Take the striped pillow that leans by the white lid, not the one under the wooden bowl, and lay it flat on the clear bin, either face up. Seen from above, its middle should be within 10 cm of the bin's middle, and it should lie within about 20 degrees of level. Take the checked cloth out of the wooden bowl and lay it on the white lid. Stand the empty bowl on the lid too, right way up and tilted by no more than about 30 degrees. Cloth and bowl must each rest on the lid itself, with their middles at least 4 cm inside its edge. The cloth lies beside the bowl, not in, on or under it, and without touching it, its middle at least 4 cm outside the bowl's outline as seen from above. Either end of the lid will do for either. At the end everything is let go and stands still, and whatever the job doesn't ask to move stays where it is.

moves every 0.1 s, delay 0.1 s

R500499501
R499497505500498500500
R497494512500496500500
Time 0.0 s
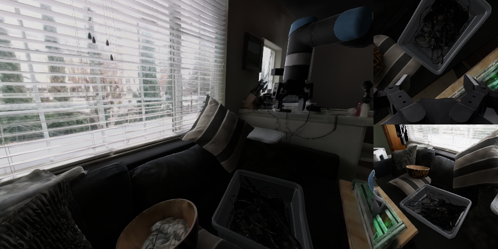C512 R599525399497600501599503510085

R495490520499493500500
R493486529499490500500
R492483538499486500500
R490480548498483501500
R489478557498480501500
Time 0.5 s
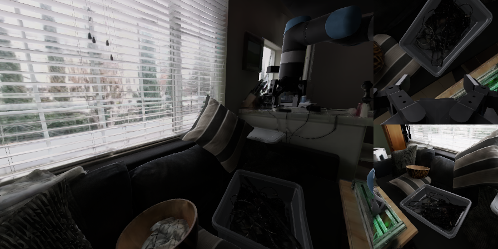C512 R597521407497600500598503520085

R489477567498478501500
R489477575498475502500
R489478583498473502500
R491480591498471502500
R493484598498469503500
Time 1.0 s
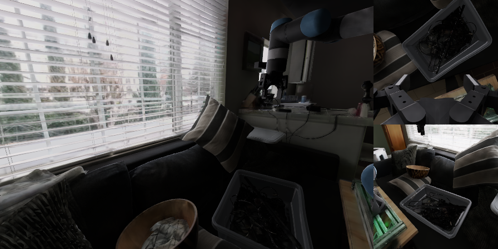C512 R593514429496600498590505544085

R495489604498468503500
R498494609498467503500
R502500613499466504500
R506506616499465504500
R510513618499464505500
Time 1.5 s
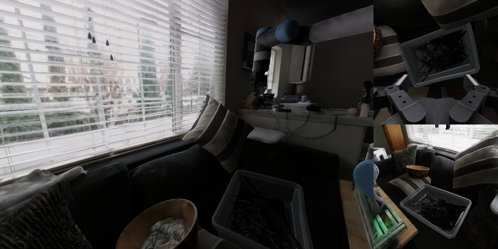C512 R592511457494600495572508569085

R515520618499463505500
R519527618500463506500
R523534615500463506500
R527540612500464506500
R531545607501465506500
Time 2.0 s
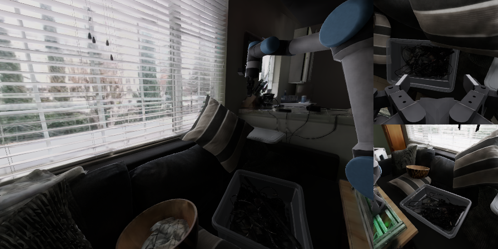C512 R596517496491599492537511592085

R535550601501465507500
R538554595501466507500
R539557588501467507500
R540559581501469506500
R541560573502471506500
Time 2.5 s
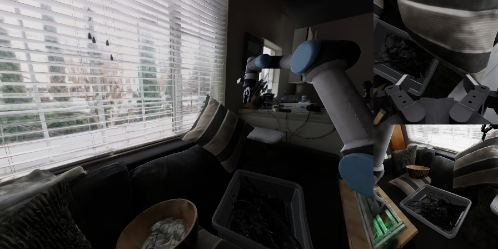C512 R606532526487599489501511599085

R540559565502473506500
R539557556502475506500
R537554549502477506500
R534551541501479505500
R530546534501482504500
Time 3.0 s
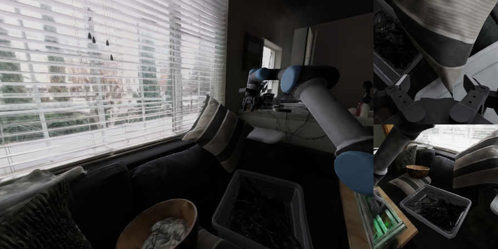C512 R616547543485598488476508597085

R526539527501485504500
R521532520501488503500
R516524514500492502500
R511517509500495501500
R507511505
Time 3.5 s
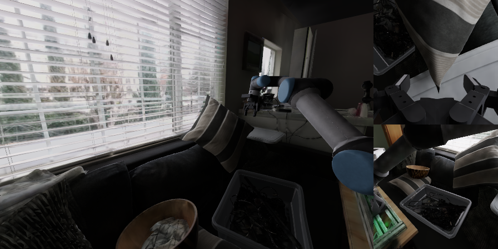C512 R623557551483598487462505592085

R504507502
R503505500
R502504500
R502504500
R501503500
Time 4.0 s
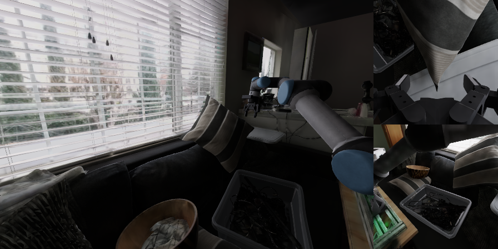C512 R624558552483598487460505591085

R501502500
hold
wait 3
R497504499
R495510498502500500500
R493515497
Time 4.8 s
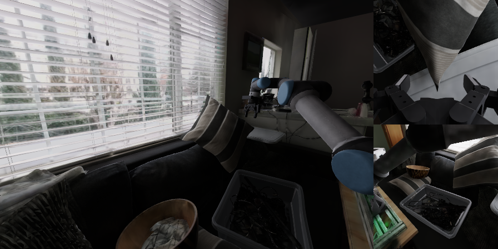C512 R625560552483598486460506591085

R492517496503500501500
R490518495504500501500
R489518495504500501500
R488518495504500501500
R488518495504500500500
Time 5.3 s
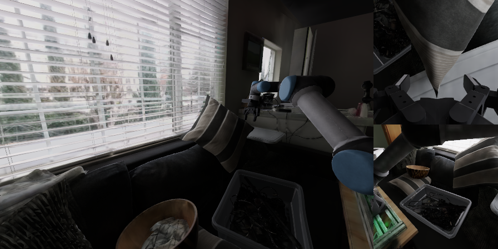C512 R623566551483598489460503592085

R490512496503499500500
R491512496
R492511497
R492511497
R493510497
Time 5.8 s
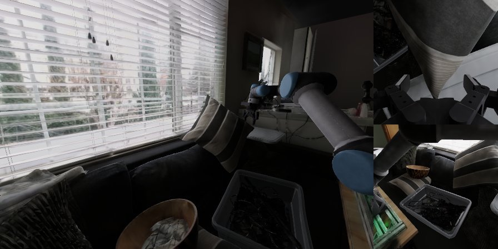C512 R621573550482598491460501592085

R493510497
R494508498
R494507498
R494506498
R494506498
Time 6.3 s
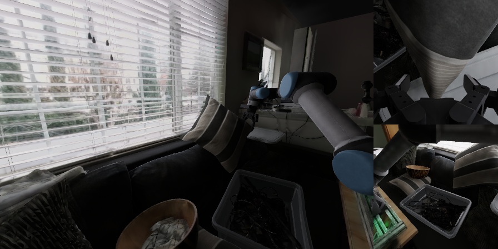C512 R621576549483598491460501592085

R494505498
R494505498
R495504498
R495504498
R495503499
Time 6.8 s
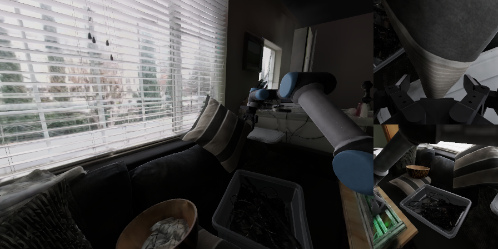C512 R620579549483598491460501591085

R495503499
R495503499
R495503498
R495504498
R495504498
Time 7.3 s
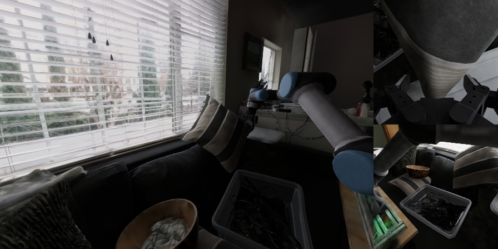C512 R620580549483598492460501591085

R495504498
R496504498
R496504498
R496504498
R495504499
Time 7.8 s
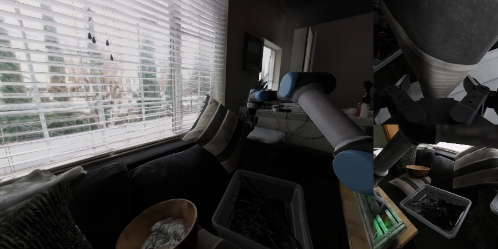C512 R620581549483598492460501591085

R495504499
R495503499501500500460
R496503498500500500460
R496503498500500500460
R496501498
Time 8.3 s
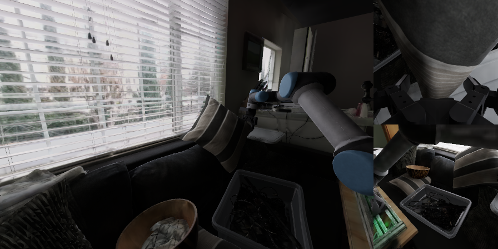C512 R619582549483598492460500592072

R496500499500500500460
R496500499500500500460
R497499499500500501460
R497499499500500501460
R497499499
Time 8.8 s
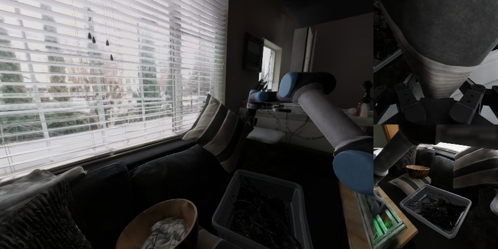C512 R619582549482598492460501592067

R497499499
R497500499
R498500500
R498499500
R498499500
R498499500
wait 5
R500496496499501499490
R502493492497503499490
R505487484493506498490
R507480477489508497490
R510474472487510496490
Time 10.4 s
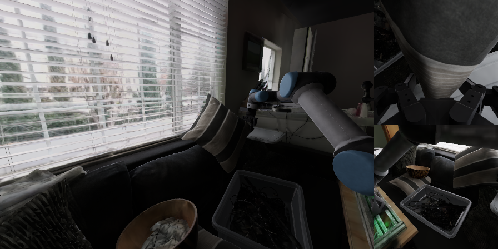C512 R620581546483598488463505593065

R511470469485511496490
R512467468485512496490
R512466468484512496490
R513465467484513496490
R513465467484513496490
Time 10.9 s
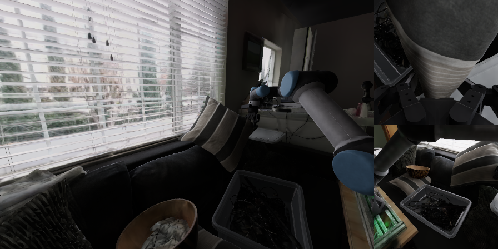C512 R623575538485596475473520594062

R514465467484513495490
R514466467484512495490
R514466467484512495490
R514466467484512495490
R513467466484512496490
